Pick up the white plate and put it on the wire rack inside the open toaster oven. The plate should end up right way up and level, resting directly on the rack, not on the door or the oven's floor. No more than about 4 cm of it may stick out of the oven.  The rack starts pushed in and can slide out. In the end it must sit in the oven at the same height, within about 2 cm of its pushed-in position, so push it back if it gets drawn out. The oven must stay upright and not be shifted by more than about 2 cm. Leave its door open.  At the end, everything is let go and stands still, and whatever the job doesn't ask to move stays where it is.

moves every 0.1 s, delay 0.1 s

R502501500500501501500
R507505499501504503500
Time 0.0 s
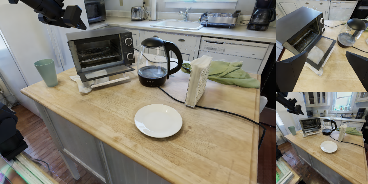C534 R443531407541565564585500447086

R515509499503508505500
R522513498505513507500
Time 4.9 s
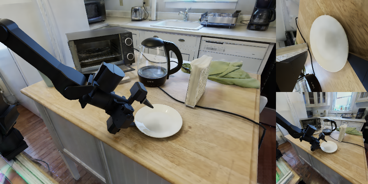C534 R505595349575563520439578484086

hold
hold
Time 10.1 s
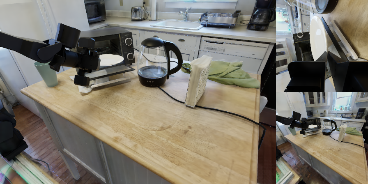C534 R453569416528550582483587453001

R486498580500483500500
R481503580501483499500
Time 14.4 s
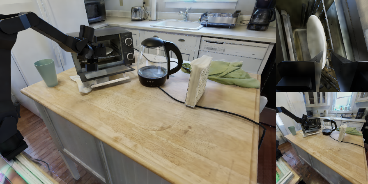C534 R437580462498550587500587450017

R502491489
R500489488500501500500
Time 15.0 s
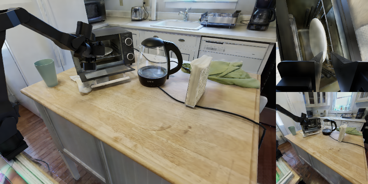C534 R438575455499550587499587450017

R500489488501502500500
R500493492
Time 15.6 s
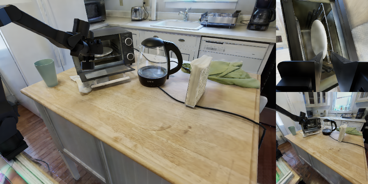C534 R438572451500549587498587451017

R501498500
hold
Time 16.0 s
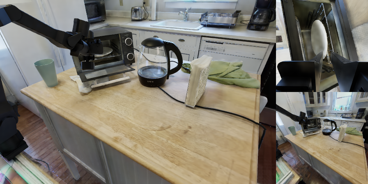C534 R438572452500549587498587451017

hold
hold
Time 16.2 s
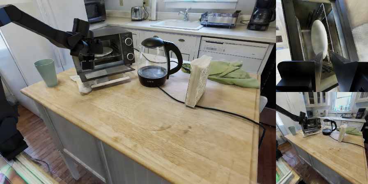C534 R438572452500549587499587451017

hold
hold
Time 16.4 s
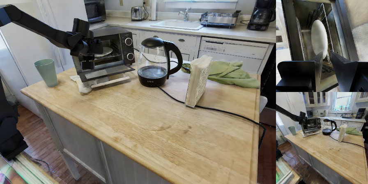C534 R438572452500549587498587451017

hold
hold
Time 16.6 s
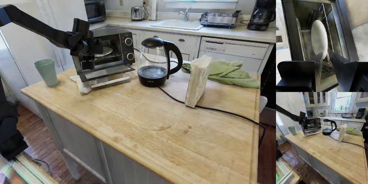C534 R438572452500549587498587451017

done
